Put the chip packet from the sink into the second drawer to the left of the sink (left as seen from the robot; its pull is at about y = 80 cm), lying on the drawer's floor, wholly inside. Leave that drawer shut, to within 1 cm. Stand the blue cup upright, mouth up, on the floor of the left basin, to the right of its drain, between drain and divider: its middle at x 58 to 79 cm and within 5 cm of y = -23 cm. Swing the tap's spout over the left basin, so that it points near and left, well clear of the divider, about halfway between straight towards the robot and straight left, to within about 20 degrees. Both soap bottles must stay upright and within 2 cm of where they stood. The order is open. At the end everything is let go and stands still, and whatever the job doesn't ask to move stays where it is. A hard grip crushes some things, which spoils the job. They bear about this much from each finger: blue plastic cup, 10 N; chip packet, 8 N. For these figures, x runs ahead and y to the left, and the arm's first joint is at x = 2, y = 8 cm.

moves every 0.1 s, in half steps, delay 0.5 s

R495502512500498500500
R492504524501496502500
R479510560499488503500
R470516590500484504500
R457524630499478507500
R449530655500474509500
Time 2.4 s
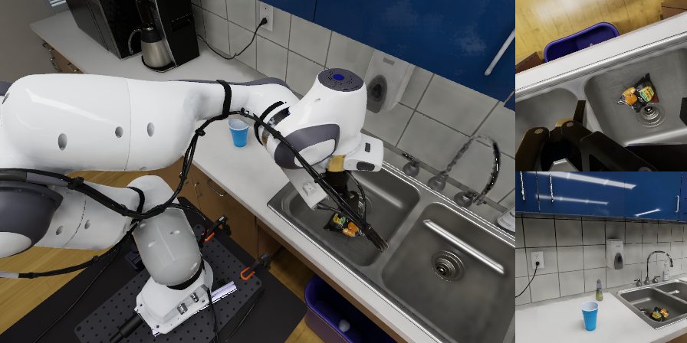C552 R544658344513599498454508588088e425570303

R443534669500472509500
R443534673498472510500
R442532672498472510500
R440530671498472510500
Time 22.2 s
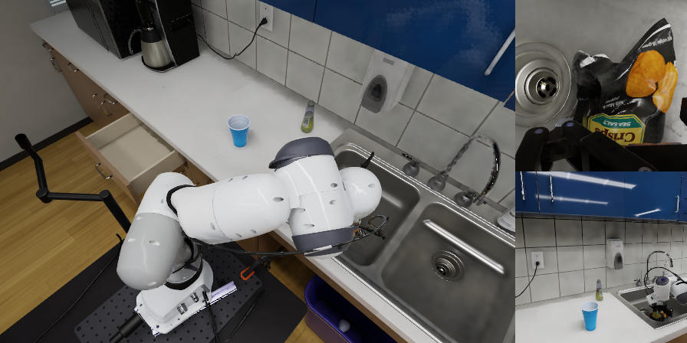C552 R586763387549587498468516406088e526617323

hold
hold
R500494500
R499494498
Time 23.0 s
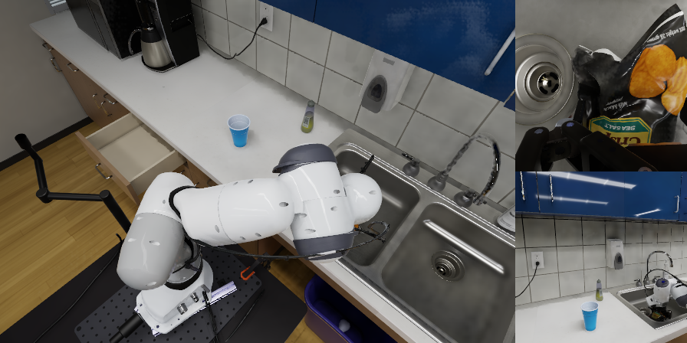C552 R586767389548588501470517406088e528621323

R499494498
R499494498
R499494498
R499494498
R499496498
R496496497
R496498497
R495498498
R495500498
R496500497500500500483
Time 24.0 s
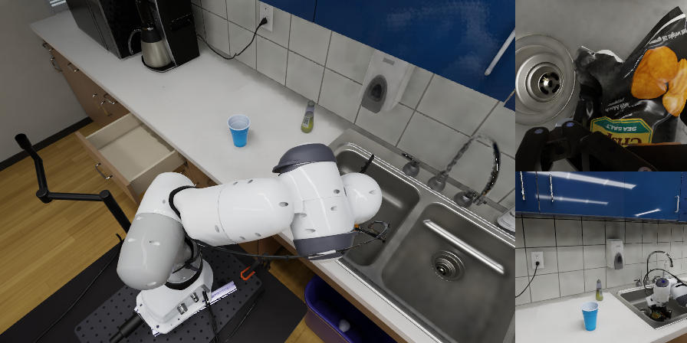C552 R587767389548588501470517406088e528621323

R496498497500500500483
R499500498500500500485
R499502498500502500495
R497494499
R497484499
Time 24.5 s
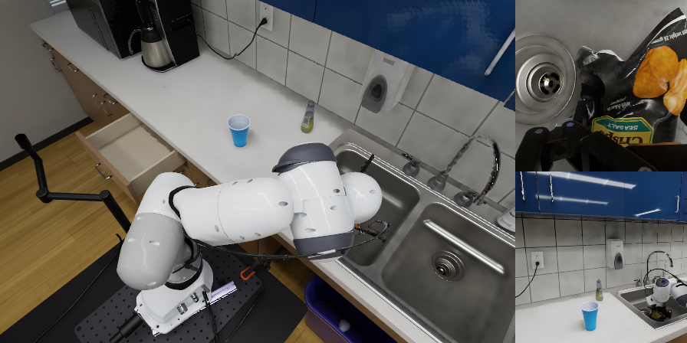C552 R586766389548588501470517406087e527621323

R497462499
R499442498
R499418498498500496500
R499400498497500490500
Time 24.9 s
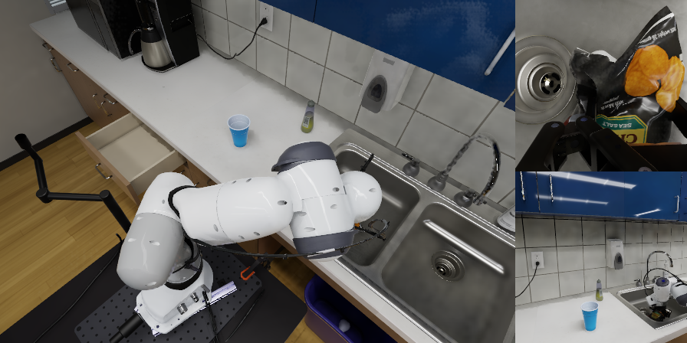C552 R586765389548588501471517406071e527620323

R495378498494500485500
R489362497492502480500
R487358493491506478500
R488356490492508475500
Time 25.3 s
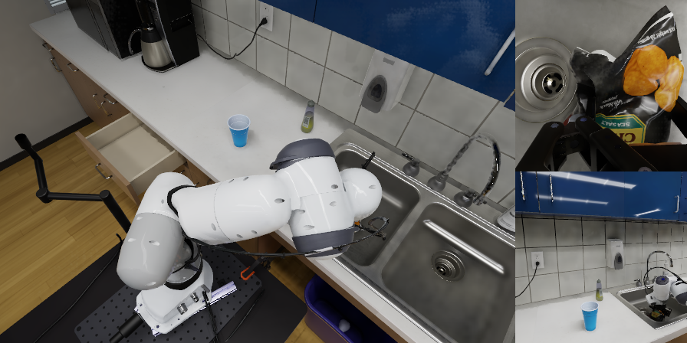C552 R586762389548588501469517406071e526616323

R490382489491510478500
R494408488493508481500
R497442490495508487500
R503466492497506490500
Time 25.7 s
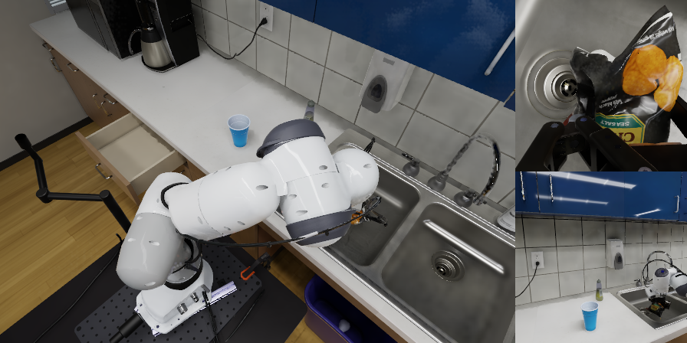C552 R585747391552585501472518406071e520605324

R506482495498506492500
R509488500499506494500
R510488502501506493500
R511488503501506493500
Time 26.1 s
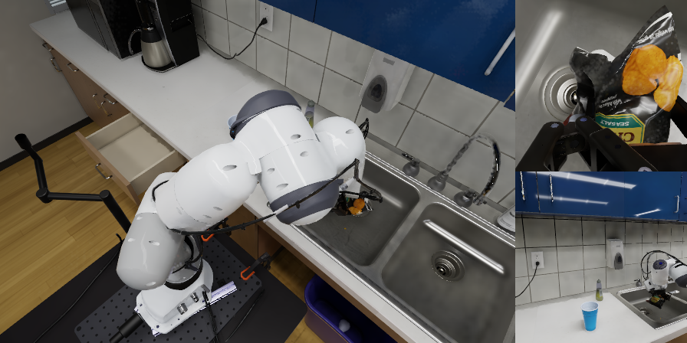C552 R583732390559581497472517405071e512592326

R509488504502504495500
R508490507
R507492505
R505496502
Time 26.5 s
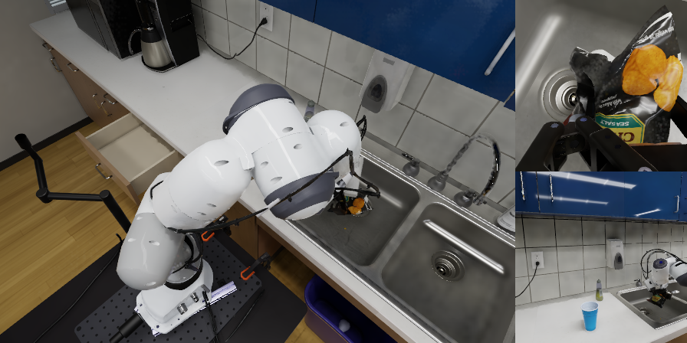C552 R583730389560580496472516405071e510590327

hold
hold
hold
hold
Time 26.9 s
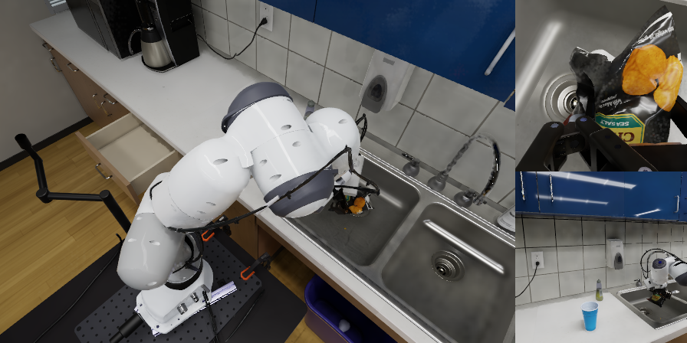C552 R583729389561579495470517406071e509590327

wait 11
R492494506500504500500
R484484508500508500500
R457454518500522500500
R434426525498534501500
R404388532497546499500
R381358532494552497500
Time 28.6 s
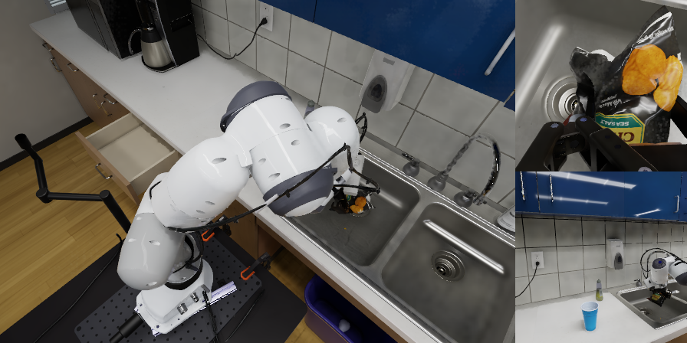C552 R584728389562578495470517406071e509589328

R365344527491556496500
R357340520490560494500
R350352519491562496500
R347368523491564496500
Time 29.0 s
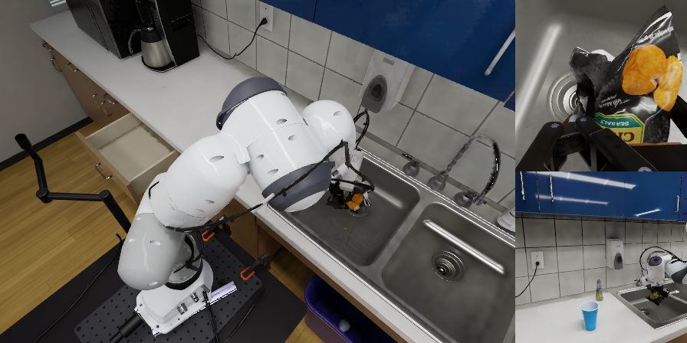C552 R580725393559580491460519410071e506587330

R340392531492568497500
R338408543495570498500
R334434559496572502500
R331452569498574505500
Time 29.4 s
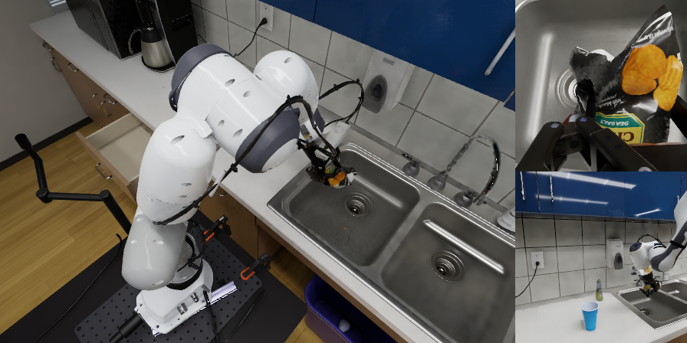C552 R563705403554581475437518425071e490576337

R329478579497574508500
R327498587497574513500
R327512592497572515500
R325518593497574515500
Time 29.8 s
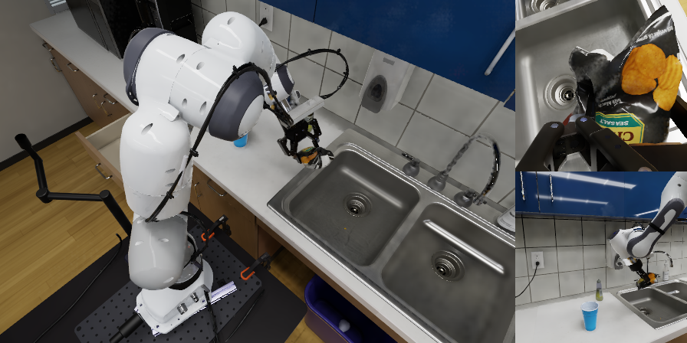C552 R540689410545578457417520449071e477571344

R326516594494574514500
R324512595494572514500
R321508594494572514500
R321504593493572513500
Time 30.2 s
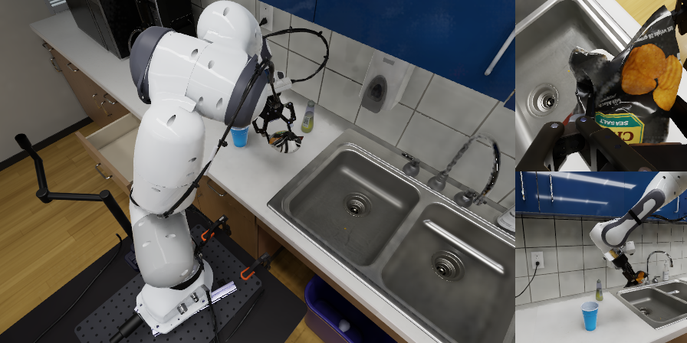C552 R516683422530578446405524481071e479575353

R319502589493572513500
R319500585493572513500
R316502579493574513500
R315504578492574511500
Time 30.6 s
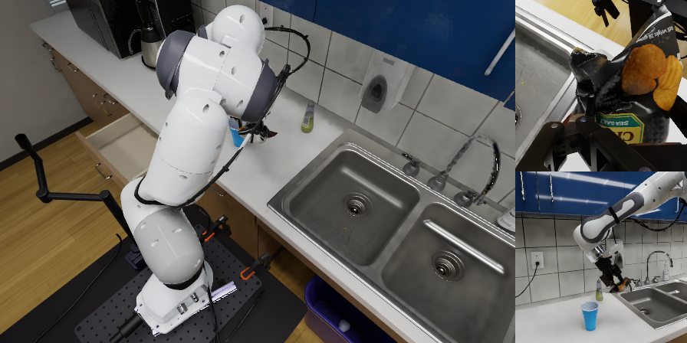C552 R492685436508581441404521516071e483585366

R312510572494572510500
R311514566496570509500
R308518556496566509500
R308520543496564509500
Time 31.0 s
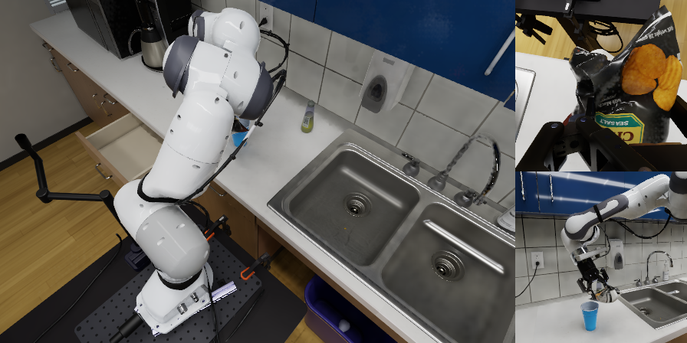C552 R466687449486581443415519549071e481592376

R309526527495562507500
R310530515494562505500
R312532502496562505500
R314532493495564503500
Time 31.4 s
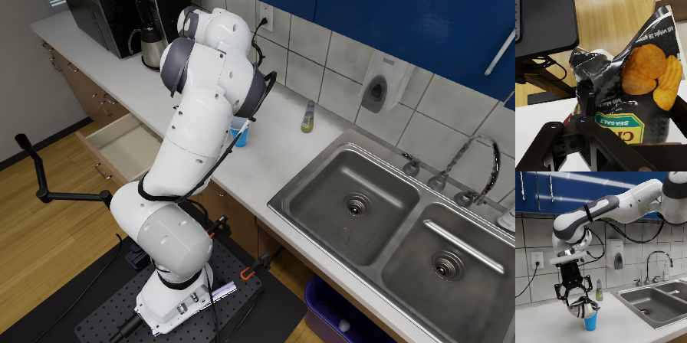C552 R440690461465581453438517576071e478596381

R316530485495564503500
R321530480496564500500
R335536477496562500500
R347544478495562498500
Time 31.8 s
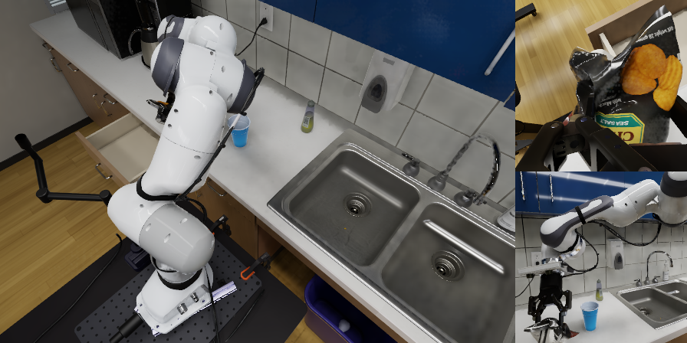C552 R412695470449580467465516592071e472596384

R383566477494548492500
R413588480492534484500
R451610485491518478500
R476624492489508474500
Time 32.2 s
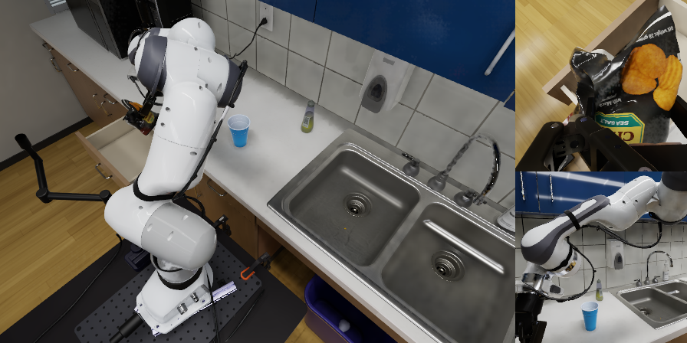C552 R383702473440579485496515599071e464595385

R490606498490502480500
R494582505493502486500
R495548507494502492500
R496524505495502496500
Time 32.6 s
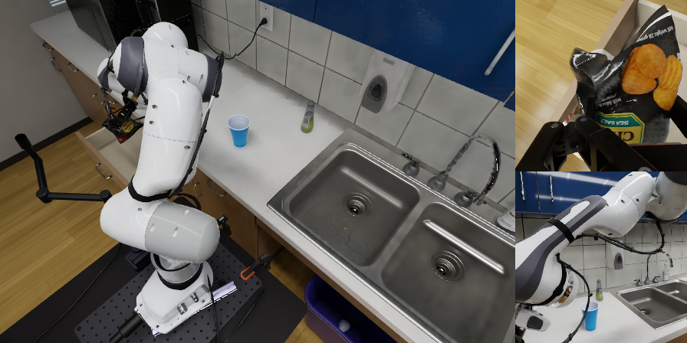C552 R364712471442582498519515597071e453596388

R496510502
R495504498
R495504496
R494506492
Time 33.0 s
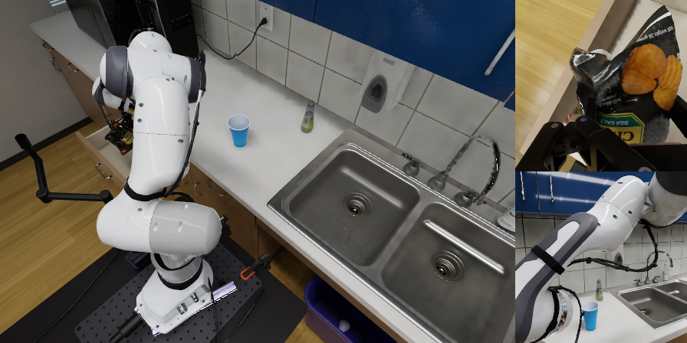C552 R362727469451587497522516596071e445601391

R495506491
R496506493
R499502494
hold
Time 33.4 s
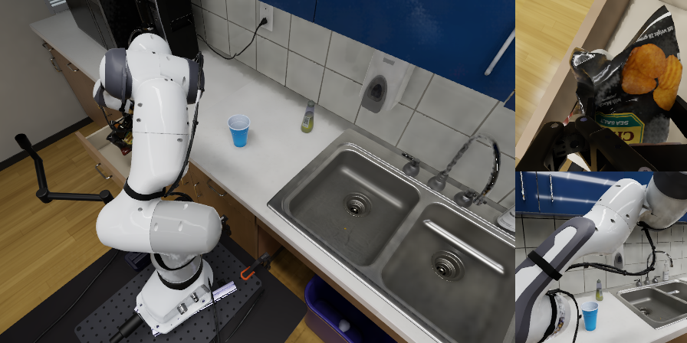C552 R362728471452588497523515596071e443603392

hold
hold
hold
hold
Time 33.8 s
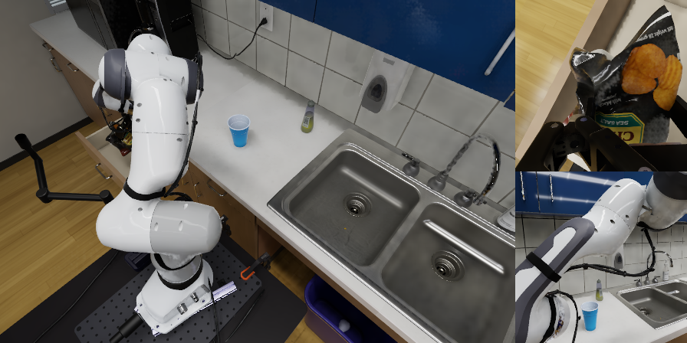C552 R362729470453588497523516596071e443603392

hold
R500510500
R500522500
R500554500
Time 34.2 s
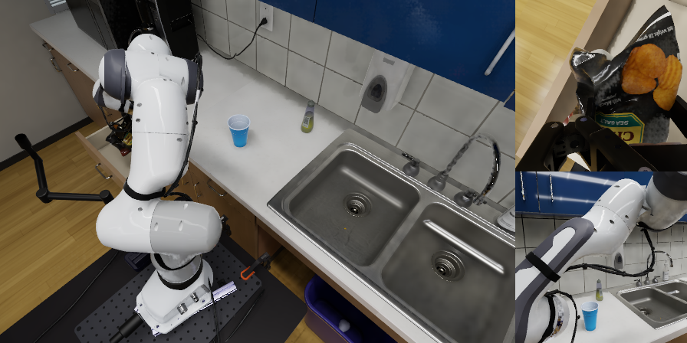C552 R362729470453588496523517596071e443603392

R498582501
R498616505
R494640510
R493652513506498503500
R490654516506496503500
R491634518508496503500
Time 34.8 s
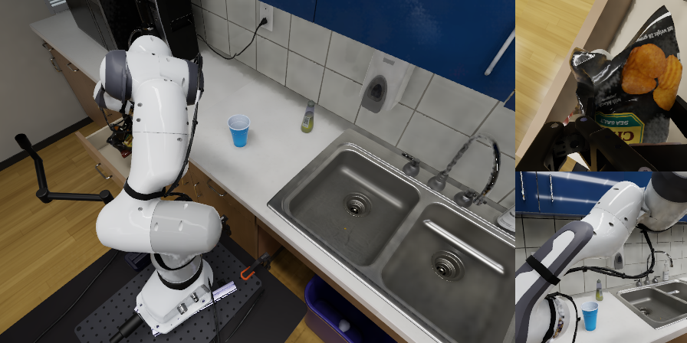C552 R362732469453588494523519595071e443606393

R490612521508498503500
R489586522511498503500
R490568521510498502500
R492554520510498502500
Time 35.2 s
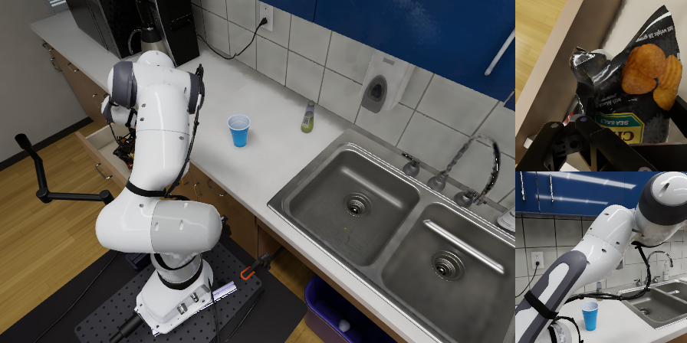C552 R363750467453588493524521595071e441616398

R494546519510498502500
R495530516508498503500
R496518513508496503500
R497510513507496501516
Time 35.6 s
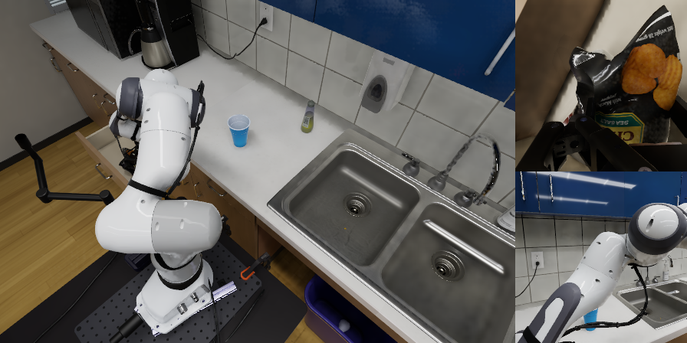C552 R363767467453588492524521595071e439630402

R497506511507496501516
R497504506507496501515
R497504504507496501506
R502496504506498499500
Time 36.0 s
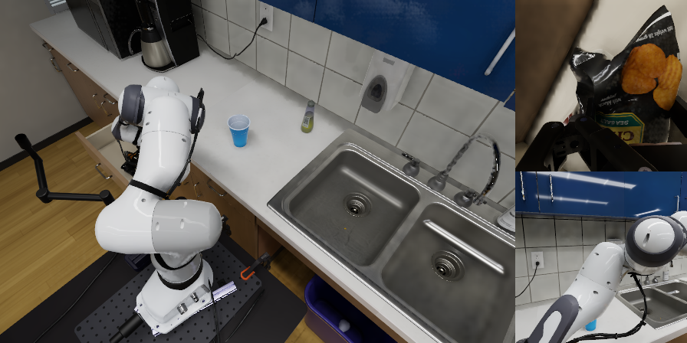C552 R362773468453588493524521595071e438635403

R509486504
R520464503
R532440501
R536412500
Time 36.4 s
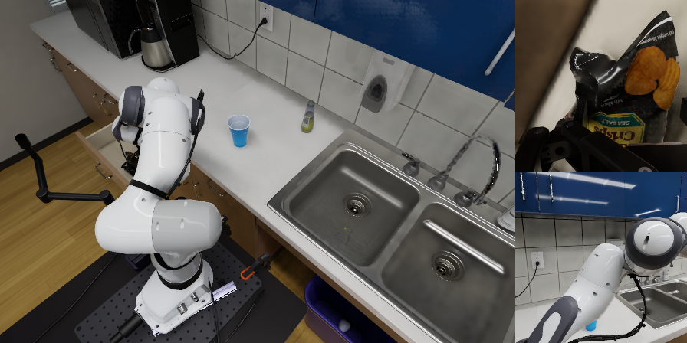C552 R362773469452588493523520595087e438636403

R538390491
R531362482
R521340471
R515342463492500502500
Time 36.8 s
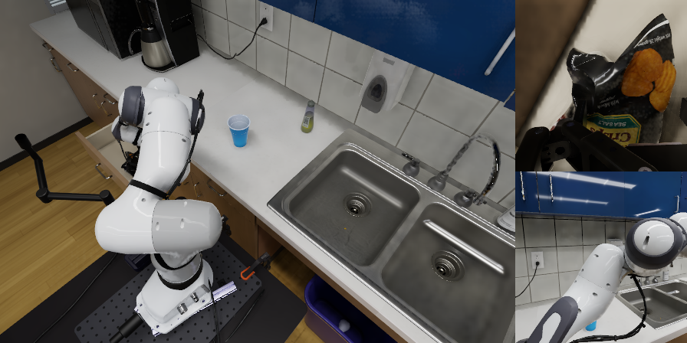C552 R362772471452588495522517596087e438635403

R515350459491502500500
R516386458491504500500
R516418458490504498500
R515450459490504498500
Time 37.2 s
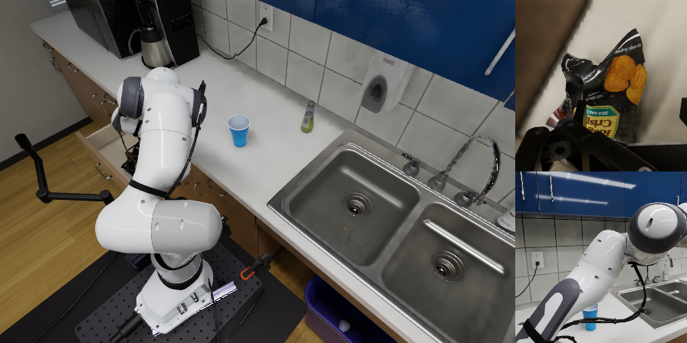C552 R365760475453588498522514597087e441627401

R514472461489504501500
R512482467489506501500
R511484469491506500500
R509482473492506502500
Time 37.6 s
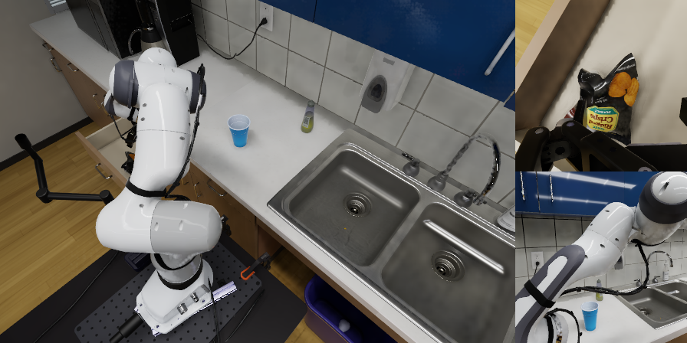C552 R365741475452588498521513597087e443613397

R508480476492506502500
R507480478494504501500
R508484485
R504490491
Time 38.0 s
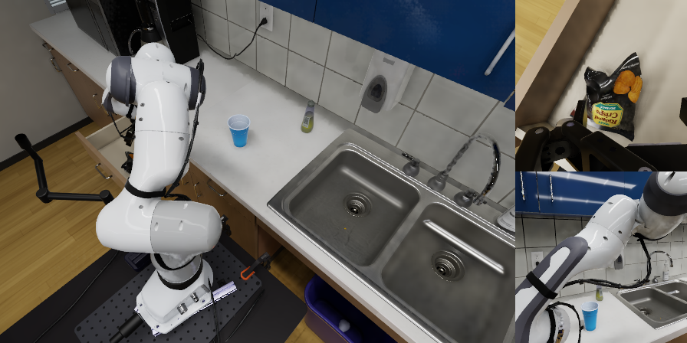C552 R366739474453588497520514597087e443610396

R500496496
hold
R496504502
R497504504
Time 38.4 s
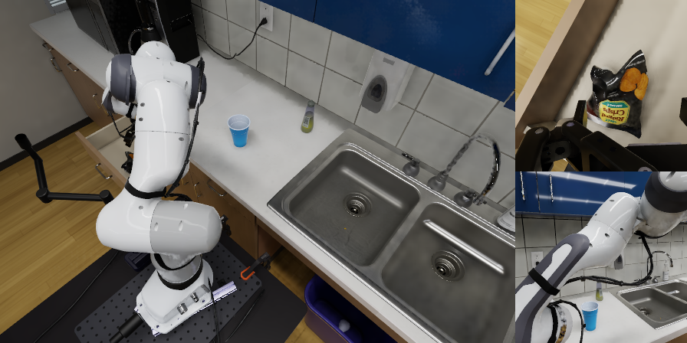C552 R367737471452588496522517596087e444608395

R498504505
R498504505
R498504505
R498504505
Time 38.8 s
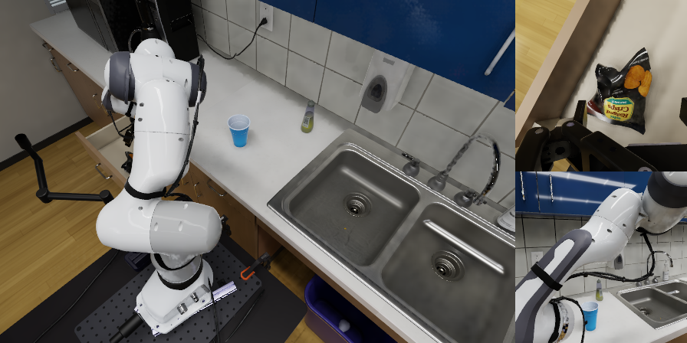C552 R367736470453588495523517596087e444606394

R498504505
R498504505
R498504505
R498504505
R498504505
R498504505
R498504505
R498504505
R497502504
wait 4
R491498496503494496460
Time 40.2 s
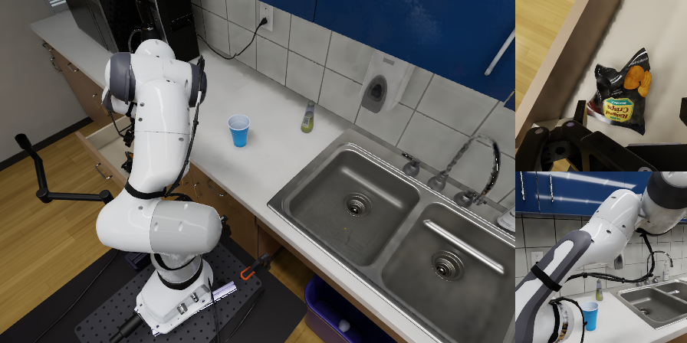C552 R367736470452588495523518596087e444607394

R485498492504488495460
R466496482510470488460
R450494474515456481460
R428492461520438474463
R414488452525426469472
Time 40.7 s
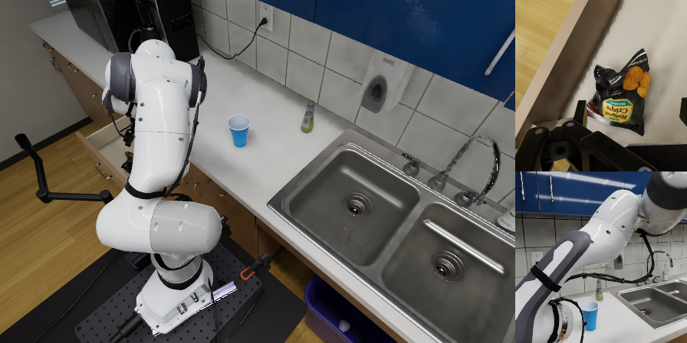C552 R367736470452588495523518596086e444607394

R410484448527420466482
R413482448529418465491
R430486455525428467500
R447490462523436470500
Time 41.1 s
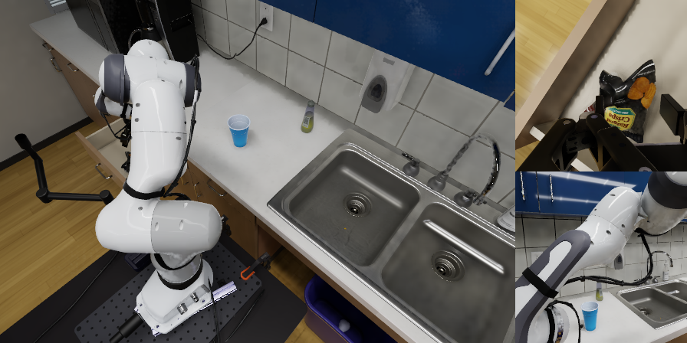C552 R360736468456590494510512599052e439607394

R447500458521442471500
R440510450519444472500
R430526439520444474500
R421542435520444474500
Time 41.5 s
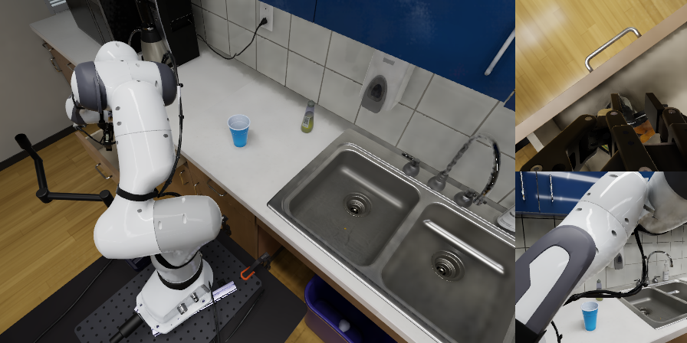C552 R343736460472596493473499596029e425607390

R438568449516456478500
R457590468511470483500
R483616493506482490500
R500636513503492494500
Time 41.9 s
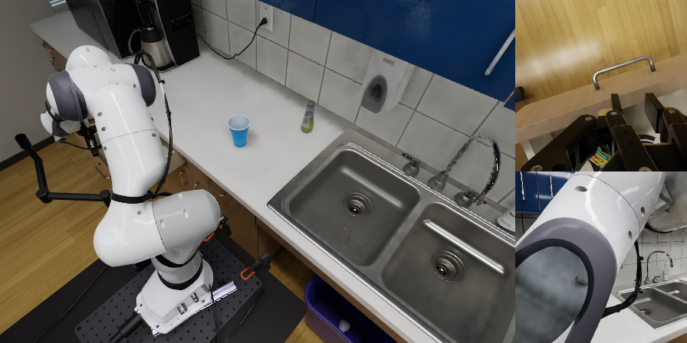C552 R331736451485599497446495584029e414608386

R507642521504496498500
R503642523
R506614529508496498500
R509586536511496494500
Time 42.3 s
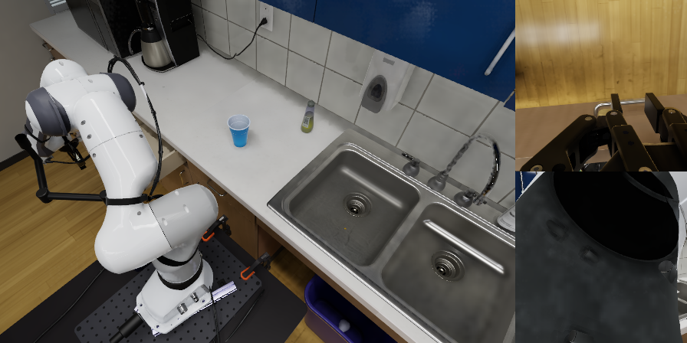C552 R320744441494600502429495570029e403614382

R521548550516496492500
R531520560517496489500
R544504572519496488500
R556500577520498490500
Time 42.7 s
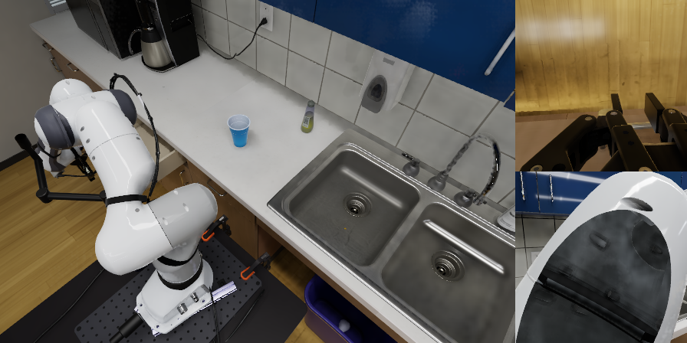C552 R322764441497600501428497570029e399627384

R577500593521498489500
R597500614526498489500
R614500630528498490500
R622500635528498490500
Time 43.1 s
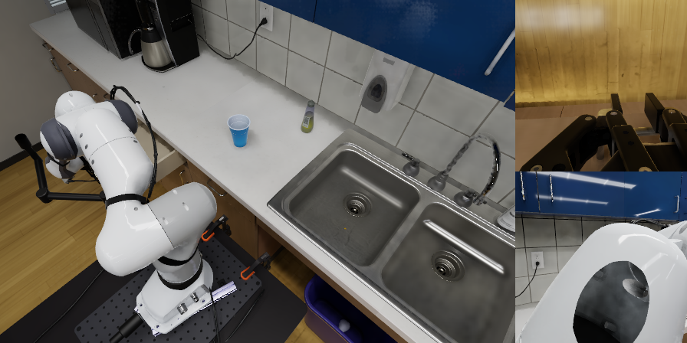C552 R326773446500600506427496568029e397635384

R623500633527498491500
R621500629525498492500
R619500625525498492500
R616500625525496492500
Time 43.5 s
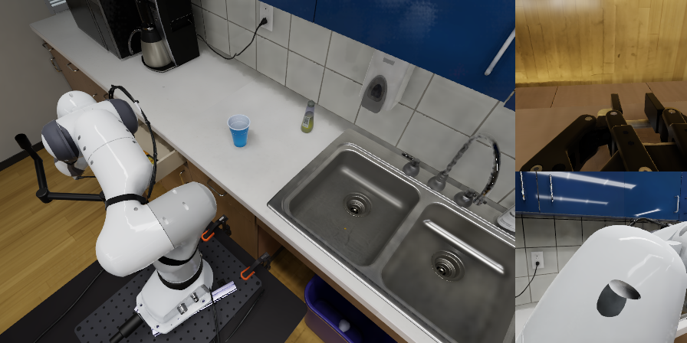C552 R334773456504599514426494567029e398635385

R611500618523496493500
R605500612522496491500
R587500595517496494500
R573500580512496494500
